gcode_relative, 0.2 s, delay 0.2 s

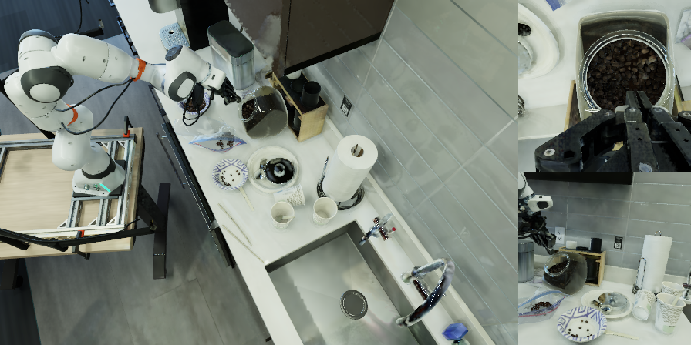R 588 192 213, 57 6 -82, -11 99 0, 6. Camera 625 -707 1307, 2 46 -89, 100 -6 0

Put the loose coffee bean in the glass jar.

G91 G1 X6.5 Y1.0 Z-8.9 A0.0 B0.1 C0.4 S0.4
